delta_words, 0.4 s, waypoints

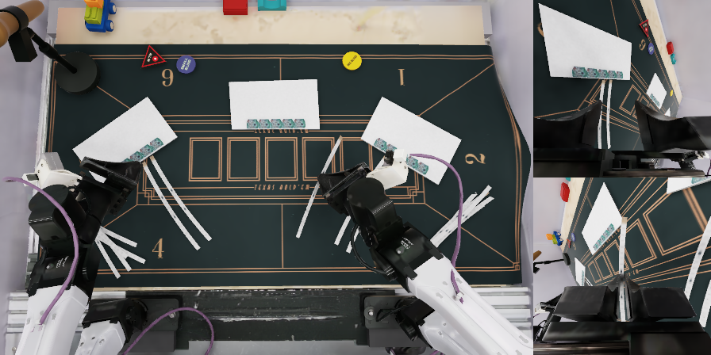R 135 716 88, -19 67 72, 65 64 -42, 8. L -288 708 94, 1 63 78, 60 -62 50, 65. Camera 813, 1 99 12, 100 -1 0

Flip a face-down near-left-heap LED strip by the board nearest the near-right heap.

R right 69 down 39 near 26 tipnear 6 cw 2 tipright 18 close 7 L left 62 down 17 near 19 tipnear 8 ccw 4 tipleft 14 close 1
